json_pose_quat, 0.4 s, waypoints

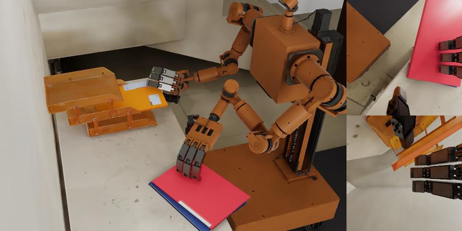R 589 -319 113, 82 -55 -12, -11 5 -99, 28, tips -136 -56 127, -139 -98 127, -104 -116 123, -83 -141 109. L 513 167 43, -17 -35 -92, -2 94 -35, 114, tips -132 43 140, -209 169 97, -186 200 88, -154 224 86. Base. Head 0 42. Camera 1027 1544 1374, -23 -76 -61, -96 29 0
{"right": {"position": [0.589, -0.319, 0.113], "rotation": [0.307, -0.357, 0.656, -0.589], "gripper": 0.028, "thumb": [-0.136, -0.056, 0.127], "index": [-0.139, -0.098, 0.127], "middle": [-0.104, -0.116, 0.123], "ring": [-0.083, -0.141, 0.109]}, "left": {"position": [0.513, 0.167, 0.043], "rotation": [0.085, -0.007, -0.980, 0.178], "gripper": 0.114, "thumb": [-0.132, 0.043, 0.140], "index": [-0.209, 0.169, 0.097], "middle": [-0.186, 0.200, 0.088], "ring": [-0.154, 0.224, 0.086]}, "base": [0.000, 0.000, 0.000], "head": [0.001, 0.732]}

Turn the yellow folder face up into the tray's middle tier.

{"right": {"position": [0.587, -0.319, 0.113], "rotation": [0.306, -0.357, 0.657, -0.590], "gripper": 0.102, "thumb": [-0.132, -0.037, 0.143], "index": [-0.204, -0.147, 0.121], "middle": [-0.180, -0.178, 0.119], "ring": [-0.154, -0.204, 0.106]}, "left": {"position": [0.576, 0.177, 0.050], "rotation": [0.101, -0.071, -0.977, 0.172], "thumb": [-0.133, 0.043, 0.140], "index": [-0.207, 0.169, 0.104], "middle": [-0.183, 0.199, 0.097], "ring": [-0.151, 0.222, 0.094]}, "base": [0.000, 0.000, 0.003], "head": [0.000, 0.731]}
